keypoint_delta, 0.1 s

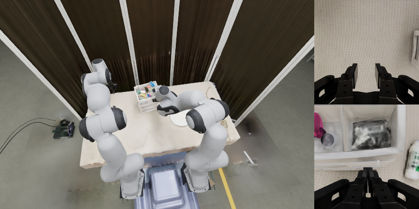R -15 1077 772, -13 91 39, 95 0 32, 1. L -409 949 772, 0 100 0, 95 1 31, 27. Camera 1248, -2 83 56, 100 2 0

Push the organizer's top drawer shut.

R496505508505502500496502497 L500500500496500498504500501
